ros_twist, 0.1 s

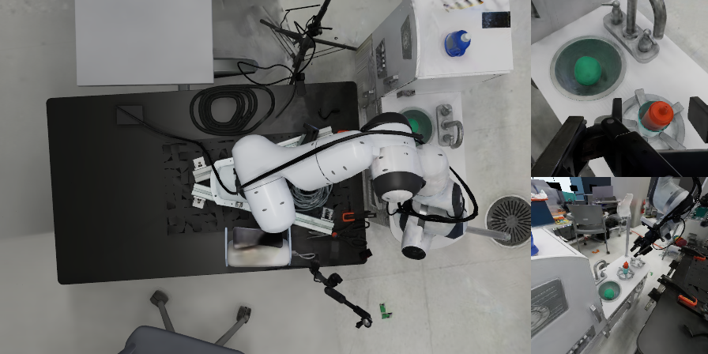R 574 -17 206, 40 59 -71, 83 -56 0, 60. Camera -58 22 2029, 5 0 -100, 100 -3 5

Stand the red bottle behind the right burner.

twist: {linear: {x: 0.002, y: -0.031, z: -0.056}, angular: {x: 0.11, y: -0.03, z: -0.10}}
gripper: {position: 0.060}
